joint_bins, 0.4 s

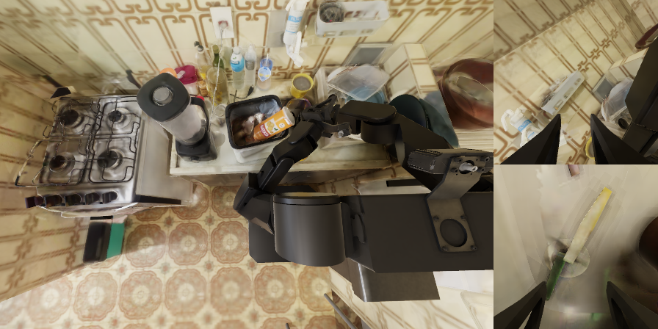R joints -57 -5 114 -26 -57 38 41, 454 -2 -75, -4 0 -100, 100 -4 -4, 62. L joints 7 -16 -18 138 -7 -29 -28, 334 37 391, 74 -66 14, -42 -61 -67, 31. Camera 43 313 822, 24 -1 -97, -2 -100 0

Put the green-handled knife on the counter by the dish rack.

131 125 129 135 128 129 130 159 128 128 128 128 128 128 128 81
